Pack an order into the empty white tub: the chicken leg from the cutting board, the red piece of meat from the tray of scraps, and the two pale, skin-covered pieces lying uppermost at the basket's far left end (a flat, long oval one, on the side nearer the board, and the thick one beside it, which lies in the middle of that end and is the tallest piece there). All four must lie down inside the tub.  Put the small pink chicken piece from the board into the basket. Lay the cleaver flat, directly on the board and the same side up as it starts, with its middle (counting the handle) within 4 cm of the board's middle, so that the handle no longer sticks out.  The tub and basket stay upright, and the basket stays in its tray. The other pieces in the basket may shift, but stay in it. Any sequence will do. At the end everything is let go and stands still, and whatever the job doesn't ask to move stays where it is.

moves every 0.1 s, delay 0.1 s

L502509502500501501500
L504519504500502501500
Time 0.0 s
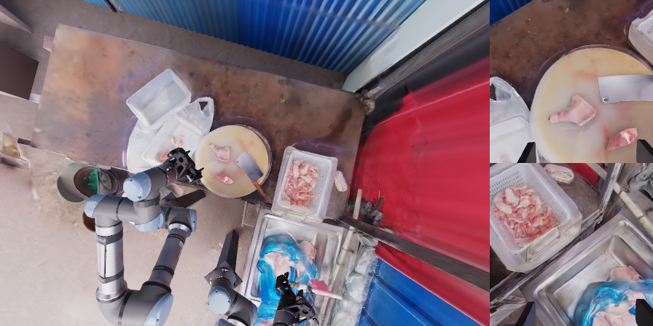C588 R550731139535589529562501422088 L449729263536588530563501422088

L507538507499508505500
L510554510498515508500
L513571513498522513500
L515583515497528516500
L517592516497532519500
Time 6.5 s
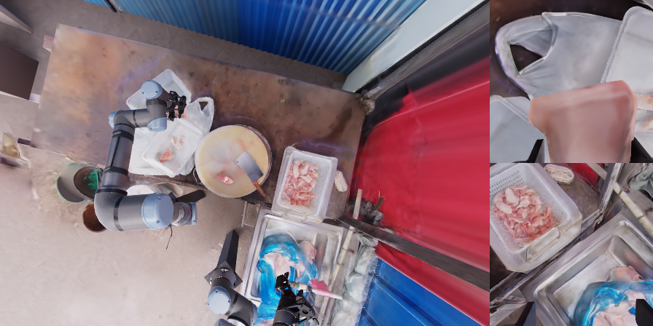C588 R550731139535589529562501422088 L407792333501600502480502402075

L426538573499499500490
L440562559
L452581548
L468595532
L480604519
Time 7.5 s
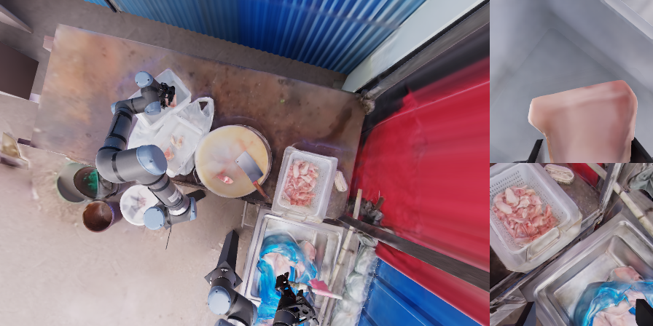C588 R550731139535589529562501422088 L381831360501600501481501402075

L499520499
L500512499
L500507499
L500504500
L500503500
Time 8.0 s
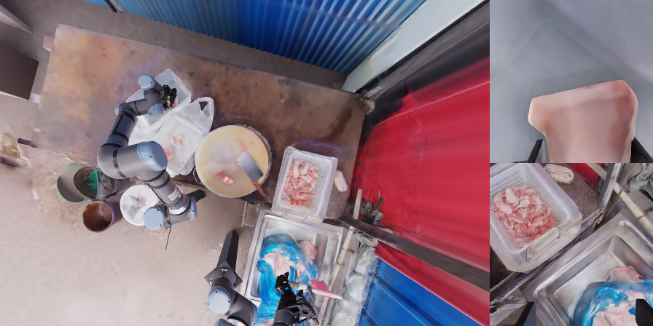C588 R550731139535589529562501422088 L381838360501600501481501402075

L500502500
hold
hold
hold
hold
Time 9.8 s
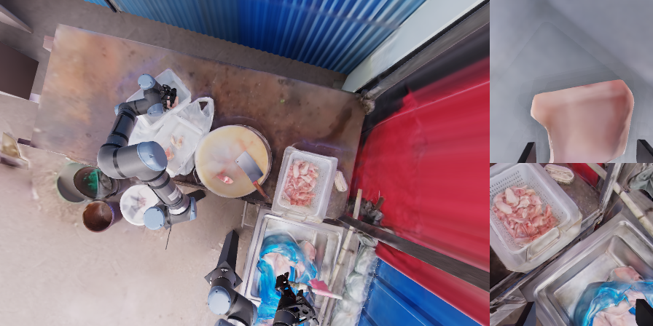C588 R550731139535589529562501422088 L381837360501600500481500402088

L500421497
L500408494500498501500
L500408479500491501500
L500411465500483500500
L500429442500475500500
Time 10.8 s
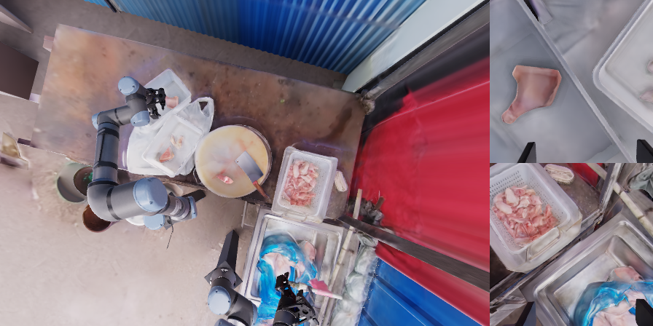C588 R550731139535589529562501422088 L381798339500600500510500401088

L501500390500463500500
L501501390500463500500
L501508391500463500500
L501515392500463500500
L501533404500464500500
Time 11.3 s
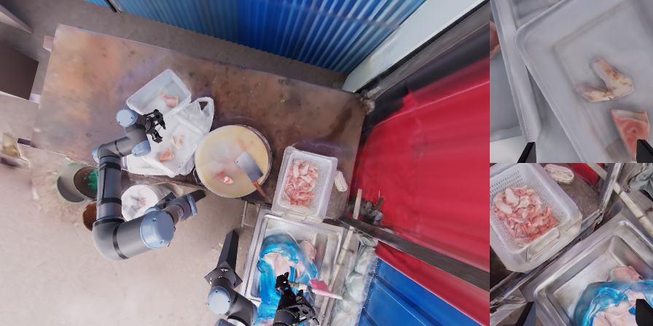C588 R550731139535589529562501422088 L380797303500600500551500414088

L501549415500466500500
L501565437500473500500
L501577455500481500500
L501572472500488500500
L501565483500494500500
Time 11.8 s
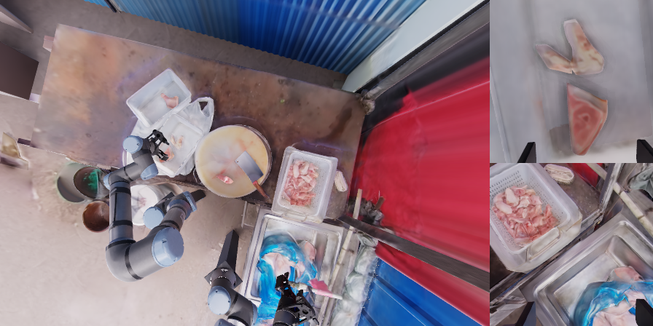C588 R550731139535589529562501422088 L380809281500600500574500433088

L501546490500497500500
L501530494
L501517497
L501509498
L501505499
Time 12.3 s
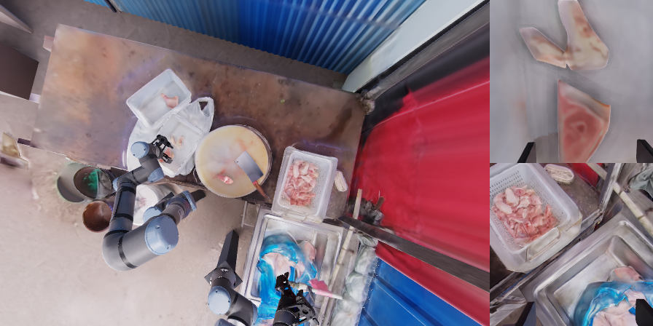C588 R550731139535589529562501422088 L380825277500600501577501437088

L501503499
L501502499
hold
hold
hold
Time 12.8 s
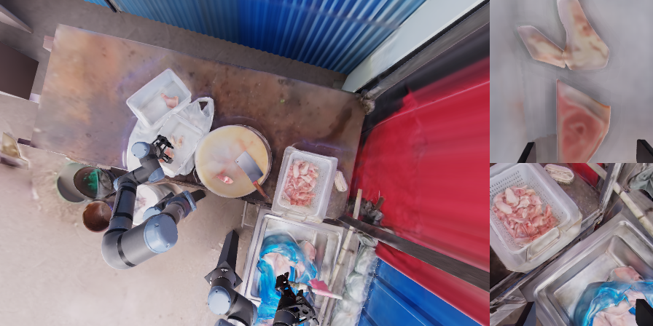C588 R550731139535589529562501422088 L380826277500600500577500437088

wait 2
L500509500499501500490
L501519501499502500490
L501531501500503500490
L501540501500504500490
L501538500500503500495
L501532500
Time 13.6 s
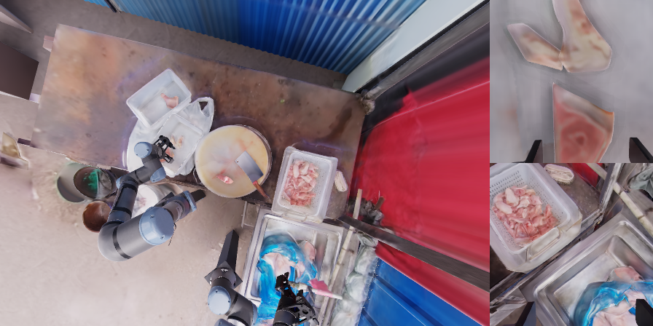C588 R550731139535589529562501422088 L381832277500600500576500435078

L501522500
L501513500
L500507500
L500503500
hold
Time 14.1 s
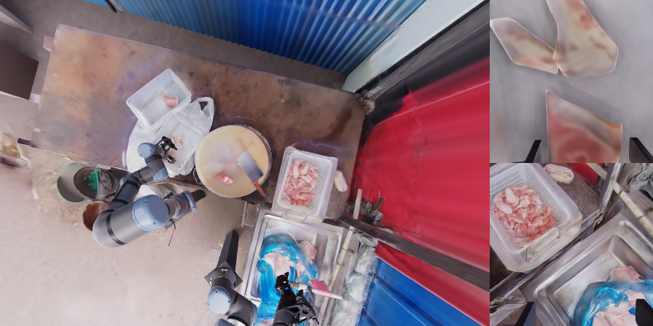C588 R550731139535589529562501422088 L381839277500600500575500434078

hold
hold
hold
L500500500500501500460
L500500500500500500460
L500500500500500500460
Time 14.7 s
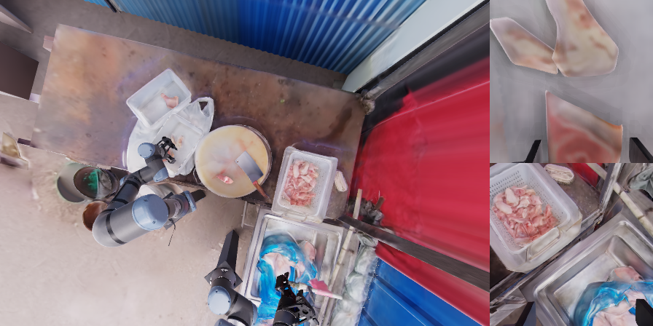C588 R550731139535589529562501422088 L381839277500600500575500434078

hold
L500500500500500500460
L500500500500500500460
L500500500500500500460
L500500500500500500460
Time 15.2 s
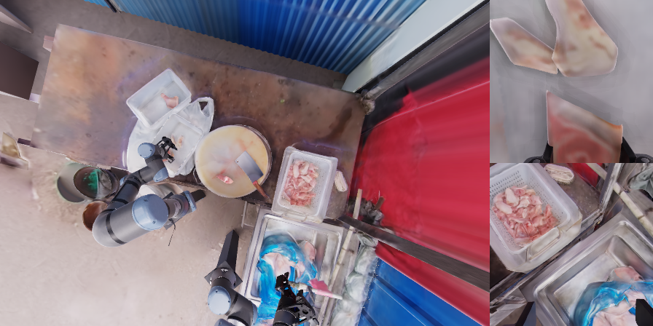C588 R550731139535589529562501422088 L381839277500600500575500434056

L500500500500500500460
L500489500500500500460
L500478500
L500456500
L499437501
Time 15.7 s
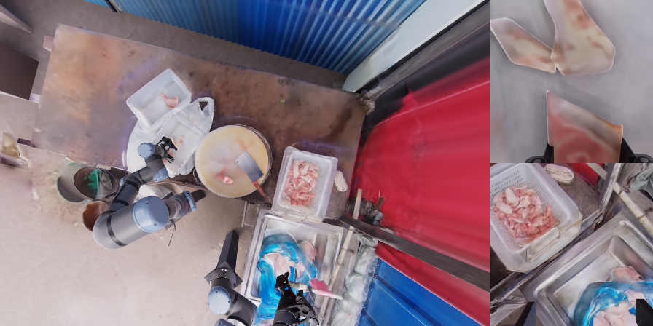C588 R550731139535589529562501422088 L381838276500600499575500434055

L499419502
L499406503
L497402514500495500490
L496401525500490500490
L492414546500483500490
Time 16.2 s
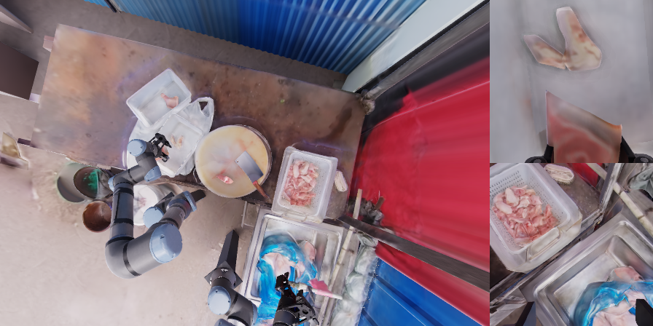C588 R550731139535589529562501422088 L381817277500600499575500434055

L488428564500479500490
L485450581501475500490
L482468593500473500490
L481482601500472500490
L480491605500472500490
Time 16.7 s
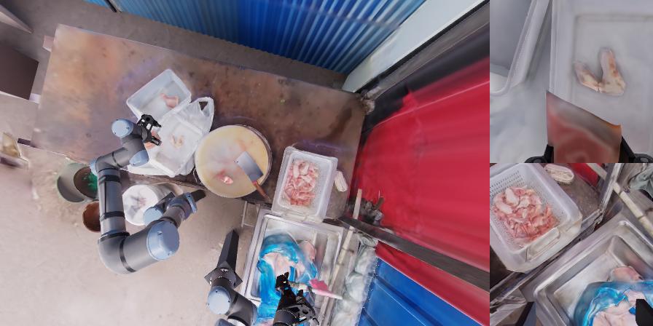C588 R550731139535589529562501422088 L377795294500600500587500450055

L480502607500472500490
L480509607500472500490
L482528599500472500490
L483544592501472500490
L487565573501477500490
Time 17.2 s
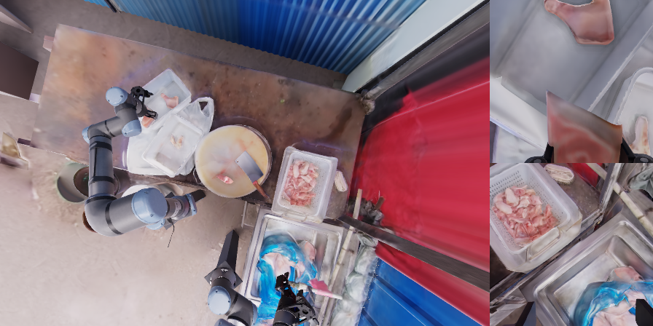C588 R550731139535589529562501422088 L370795329500600499598500480055

L490582556501483500490
L494592536500489500490
L496598522500494500490
L498589512500497500490
L500580504
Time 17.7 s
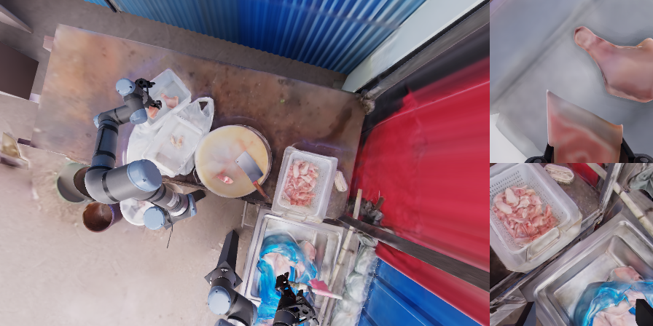C588 R550731139535589529562501422088 L367816344500600500600500497055

L501561501
L501545500
L501529500
L501517500
L501509500
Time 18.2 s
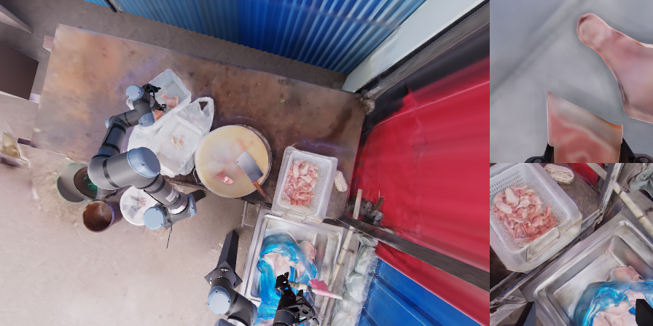C588 R550731139535589529562501422088 L367837346500600500600500498054

L501504500
L500502500
hold
hold
hold
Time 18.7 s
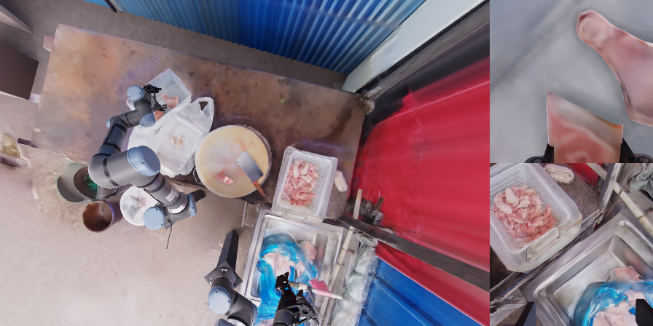C588 R550731139535589529562501422088 L367838346500600500600500498054

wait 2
L500499500500500500518
L500499500500500500518
L500499500500500500518
L500499500500500500518
L500499500500500500518
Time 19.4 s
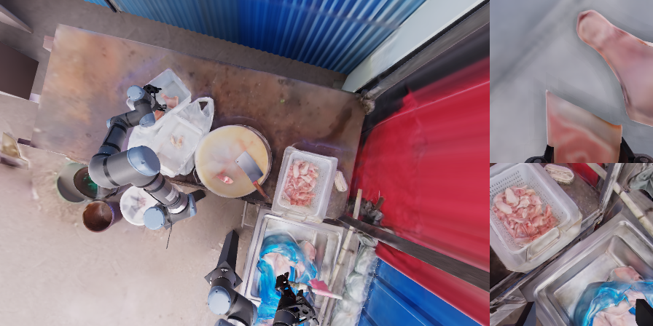C588 R550731139535589529562501422088 L367838346500600500600500498061

L500499500500500500505
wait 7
L500489501
L500478501
L500455500
L500436500
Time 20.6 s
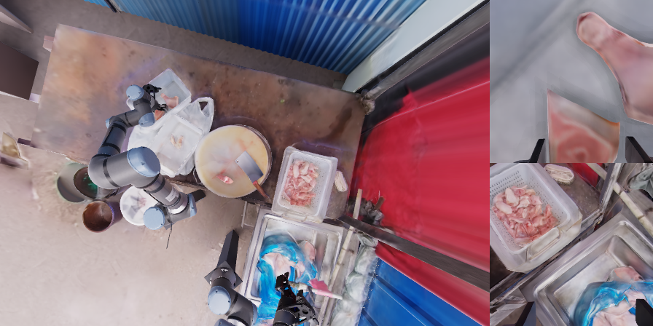C588 R550731139535589529562501422088 L367837346500600500600500498072

L503418496
L507405493500501500500
L519405480500510500500
L531408469500518500500
L547427453500529500500
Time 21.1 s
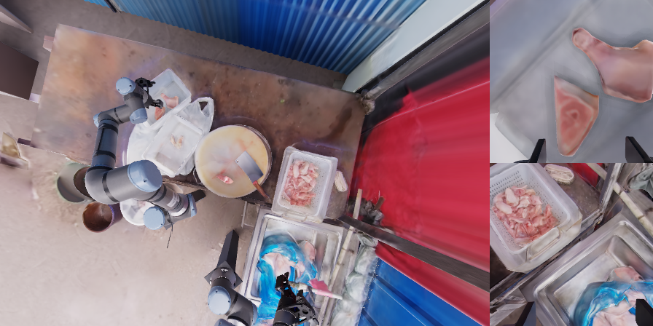C588 R550731139535589529562501422088 L369812344500600500600500496072

L559444440500537500500
L568466429500543500500
L574481423500546500500
L577492420500548500500
L578498419500548500500
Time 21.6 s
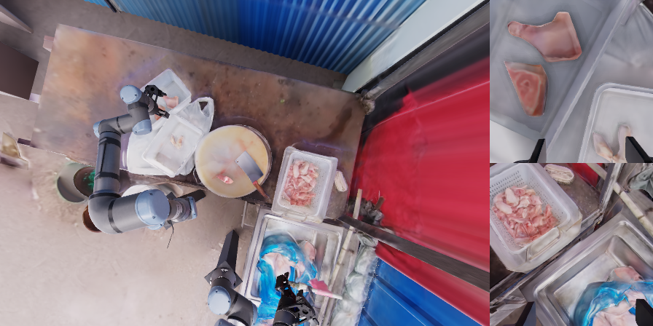C588 R550731139535589529562501422088 L386795327500600500591500459072

L579501418500548500500
L579502418500548500500
L579502418499549500500
L579502418499549500500
L579502417499549500500
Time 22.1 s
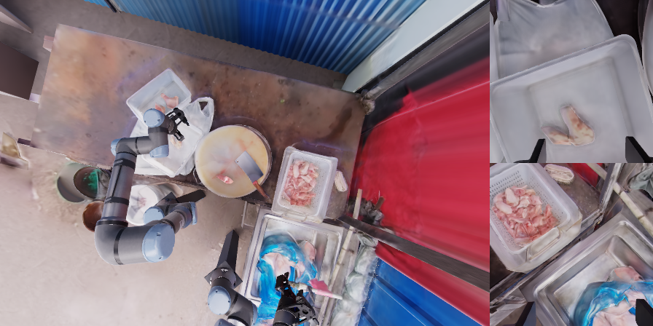C588 R550731139535589529562501422088 L410795303500600500560500420072

L579502417499549500500
L579502417500548500500
L578502417500548500500
L578502417500548500500
L578502417500549500500
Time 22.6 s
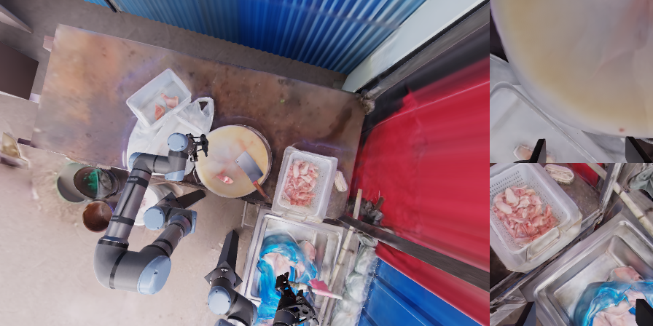C588 R550731139535589529562501422088 L432795281500600500518500402072

L578502417500549500500
L578502417499549500500
L574507421499543500500
L570512425499537501500
L554521441500526501500
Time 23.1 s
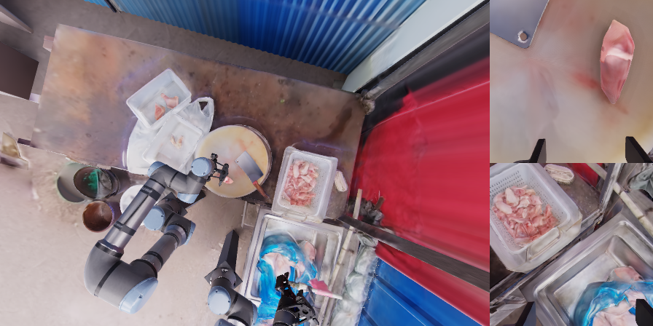C588 R550731139535589529562501422088 L458795254500600500464500407072

L540528457500517500500
L524524473500509500500
L513519484500504500500
L506512491
L503507495
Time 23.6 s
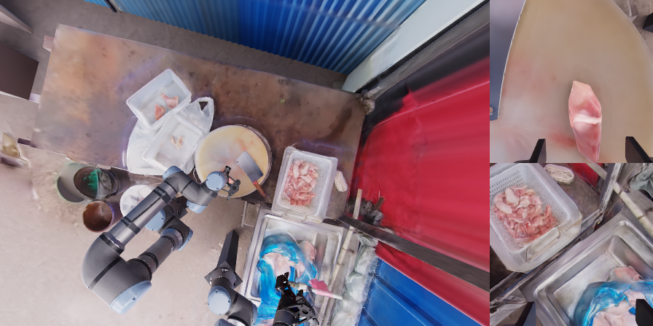C588 R550731139535589529562501422088 L470801242500600501448501414072

L501505497
L500504498
L500503499
hold
hold
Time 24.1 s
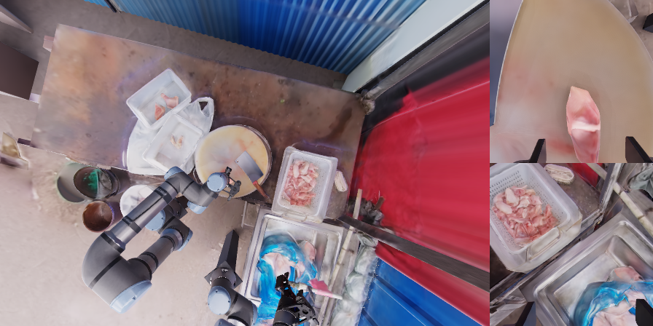C588 R550731139535589529562501422088 L470802241500600501448501415072

hold
hold
hold
L500508501500501500488
L500516501500501500488
L500526501500502500488
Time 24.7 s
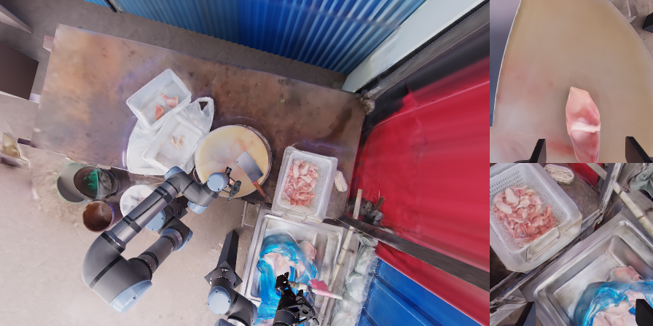C588 R550731139535589529562501422088 L470803241500600500448500415072

L500533501
L500531501500501500494
L500527501
L500518500
L500511500
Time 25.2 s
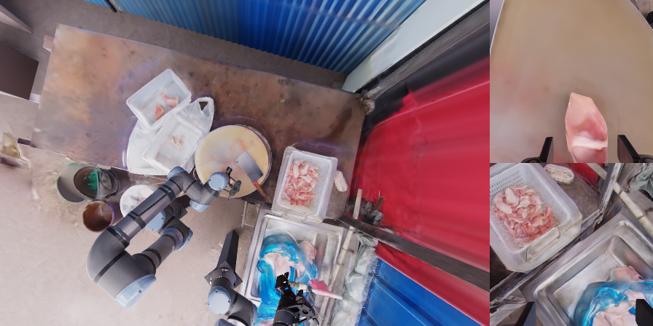C588 R550731139535589529562501422088 L471811241500600500447500415060

L500506500
L500503500
hold
hold
hold
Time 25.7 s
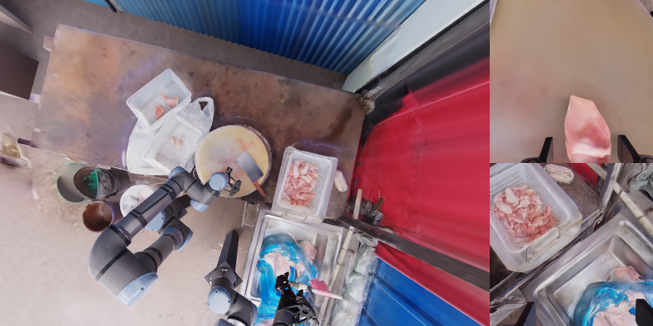C588 R550731139535589529562501422088 L470813241500600500447500415060

hold
hold
L500499500500500500460
L500499500500500500460
L500499500500500500460
hold
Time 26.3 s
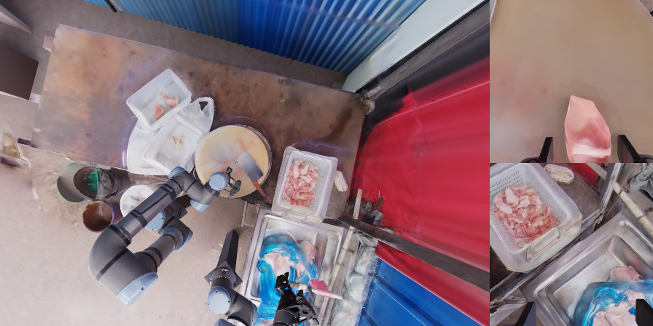C588 R550731139535589529562501422088 L470813241500600500447500415057

L500499500500500500460
L500498501500500500463
L500499501500500500468
L500499501500500500469
L500499501500500500470
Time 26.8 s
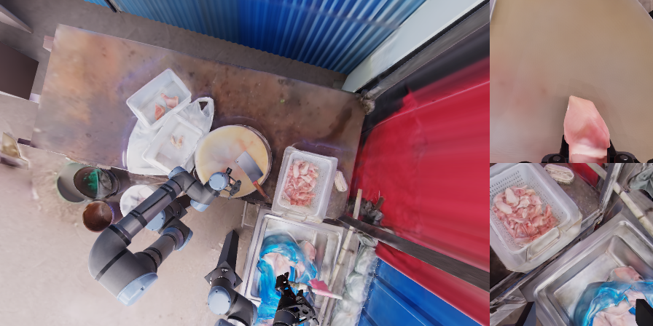C588 R550731139535589529562501422088 L470813241500600500447500415031

L500500500500500500470
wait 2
L501490500
L501479500
L510463499
L519449497
L540449494500497500490
L559452491500495500490
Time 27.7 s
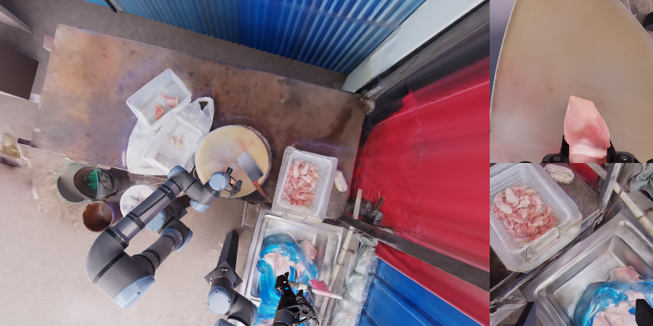C588 R550731139535589529562501422088 L472807241500600500447500415031

L578465489500493500490
L591478487500492500490
L600489485500492500490
L605495484500492500490
L607499484500491501490
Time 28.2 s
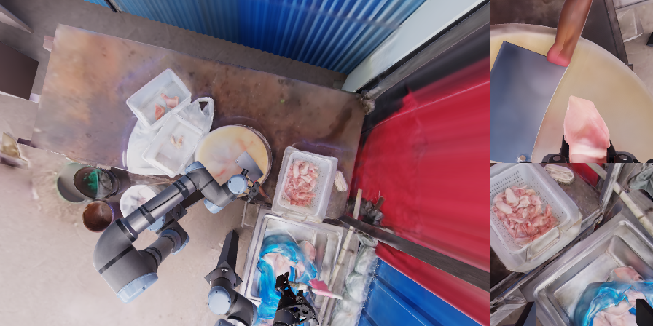C588 R550731139535589529562501422088 L495795238500600500453500412031

L608501484499491501490
L609502484499491501490
L609503484500491500490
L609503483500491500490
L609504483500491500490
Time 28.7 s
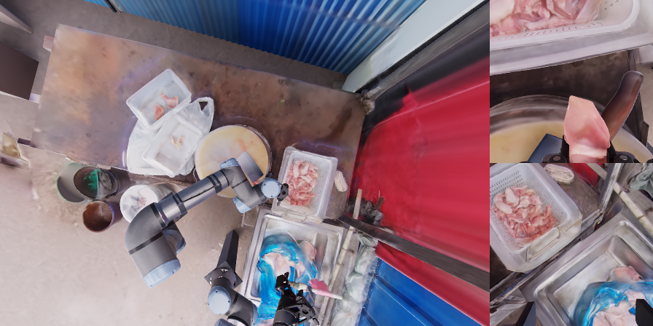C588 R550731139535589529562501422088 L528794234500600500461500408031

L608505483500491500490
L608507483500491500490
L605519484500491501490
L601530485500491501490
L587551486500492501490
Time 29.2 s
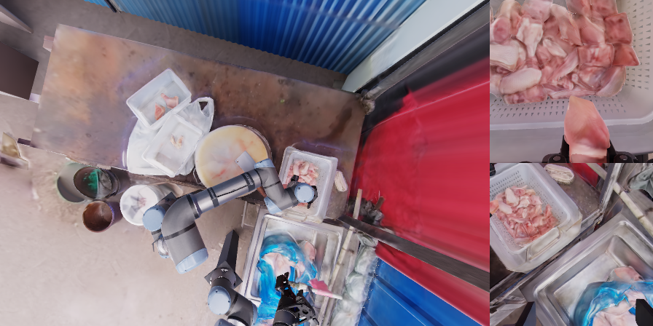C588 R550731139535589529562501422088 L558795230500600500469500405031

L574569488500493501490
L553578491500495500490
L536581493
L521570496
L511557497
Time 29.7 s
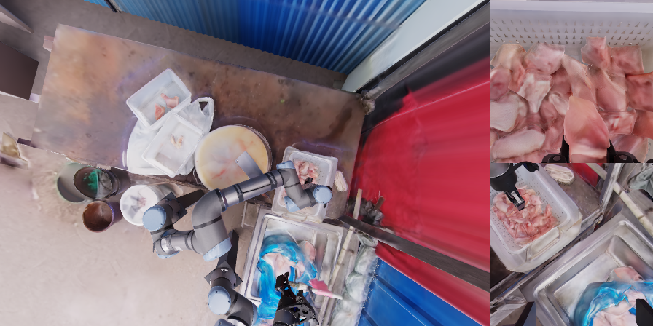C588 R550731139535589529562501422088 L581814227500600500476500403031

L505543498
L501533498
L500522498
L499515498
L499510498
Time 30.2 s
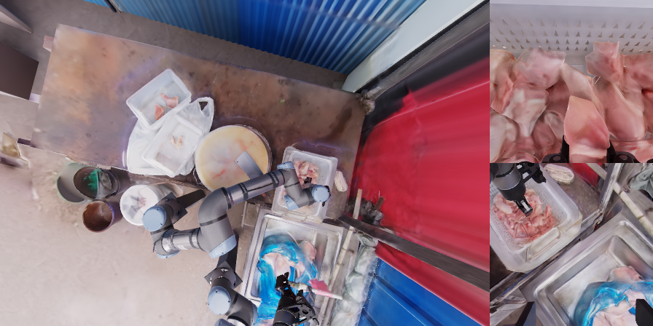C588 R550731139535589529562501422088 L583825226500600500477501403031

L499507498
L499505498
L499505499
L499504499
L499503499
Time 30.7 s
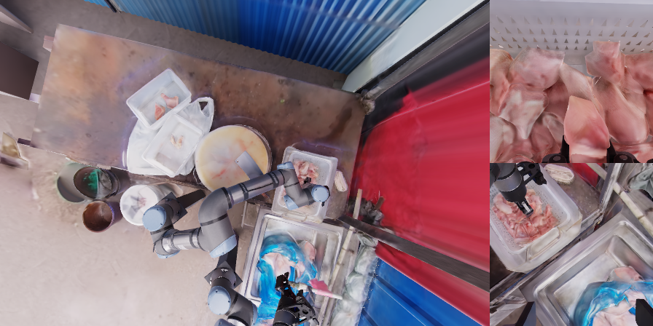C588 R550731139535589529562501422088 L583827226500600500477500403031

hold
hold
hold
hold
hold
L501499500500500500514
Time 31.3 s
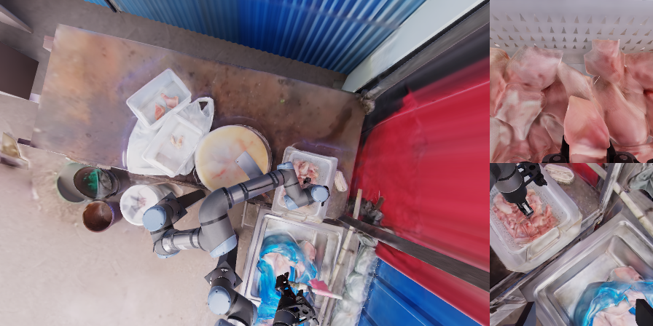C588 R550731139535589529562501422088 L583828226500600500477500403031

L501498500500500500513
L501498500500500500513
L501499500500500500513
L500499500500500500513
hold
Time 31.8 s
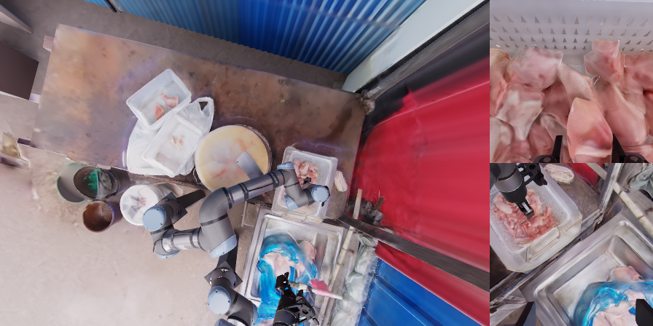C588 R550731139535589529562501422088 L583828226500600500477500403044

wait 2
L500491500
L500481501
L502468506501494500500
L504455512503488500500
L507458524507475499500
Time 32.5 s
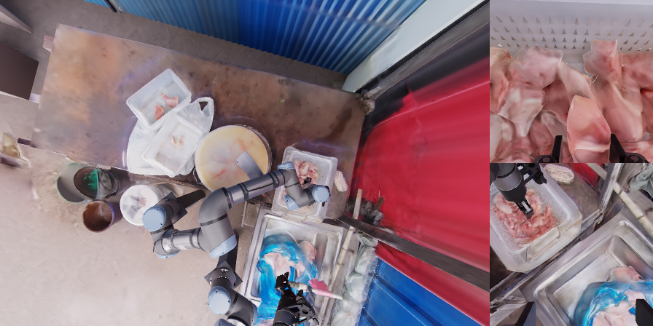C588 R550731139535589529562501422088 L583826226499600500477500403044

L509464535510465499500
L511475544512456499500
L512484549514451499500
L512494552514449500500
L512498553514448500500
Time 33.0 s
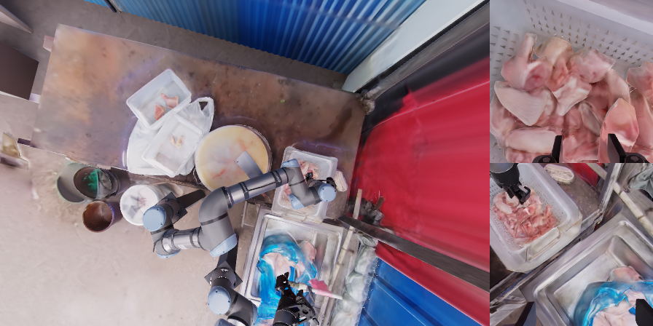C588 R550731139535589529562501422088 L586815234499600508509508401044

L512507550515447500500
L511516548515447500500
L508524537512456500500
L505531526510465500500
L503525516507478499500
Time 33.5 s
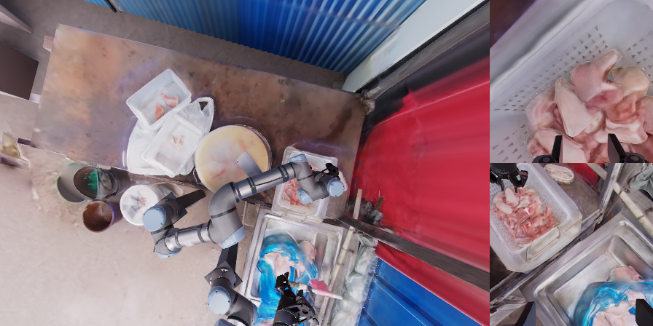C588 R550731139535589529562501422088 L590818250489597521562523425044

L501518509504487500500
L500511505502493500500
L500506503501497500500
L500503502
L500502502
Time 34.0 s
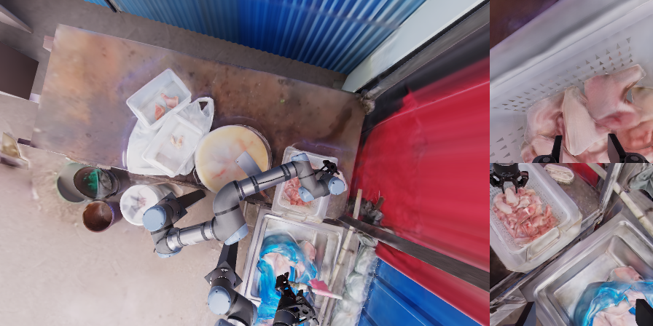C588 R550731139535589529562501422088 L590823253486596523572526436044

hold
hold
hold
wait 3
L498505501500499500518
L496510503500498500518
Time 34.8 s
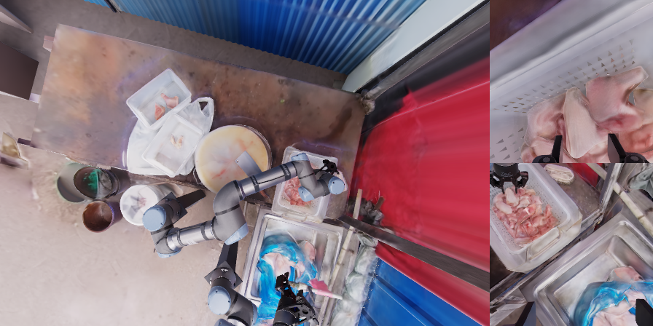C588 R550731139535589529562501422088 L590823253486596524572526436044

L496516503500498500518
L496520502500498500518
L497519500500499500510
L496519497
L495516494
